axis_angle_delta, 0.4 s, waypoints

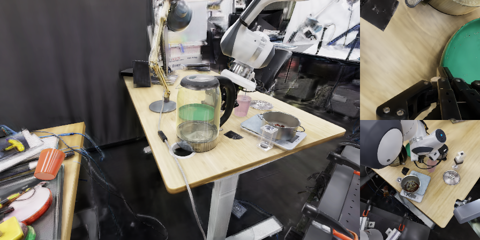R 615 -47 32, 16 44 -88, 86 38 35, 3. Camera 216 525 388, 65 -58 -49, -67 -74 -1

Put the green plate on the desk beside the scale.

position: 3.6 -0.2 8.0; rotation: -0.04 0.07 1.00 4.5; gripper: 0.0
